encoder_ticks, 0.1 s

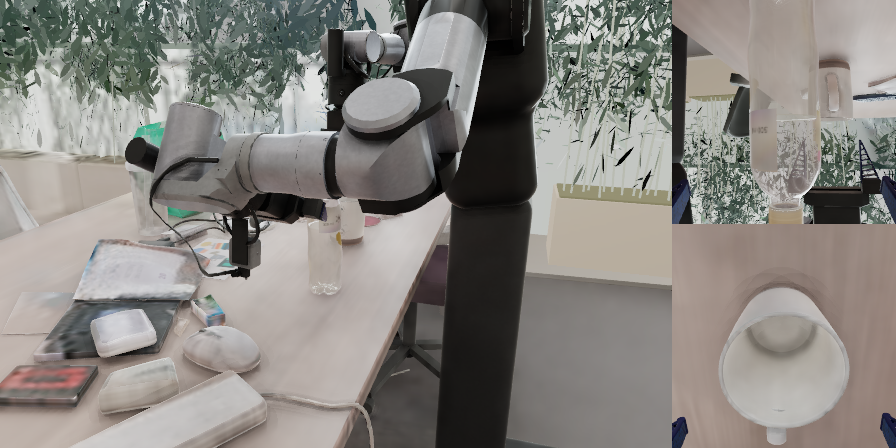R joints -59 -66 53 -130 -78 88 76, 267 -164 159, -1 0 -100, -100 0 1, 103. L joints -7 58 -2 -94 118 92 4, 245 206 178, -15 -84 -53, 98 -17 0, 103. Camera -87 1016 450, 29 -90 -31, -95 -31 0
1371,1297,2648,569,1160,3055,2908,103,1971,2708,2026,981,3388,3090,2095,103

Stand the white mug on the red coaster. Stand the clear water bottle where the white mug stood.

1383,1303,2659,573,1185,3046,2907,103,1975,2702,2020,962,3381,3073,2086,103
